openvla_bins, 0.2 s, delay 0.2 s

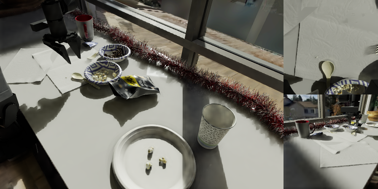R -261 -139 716, 3 77 64, 56 -54 63, 45. Camera 476, 3 -74 -67

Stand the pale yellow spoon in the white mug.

128 129 128 128 128 127 157
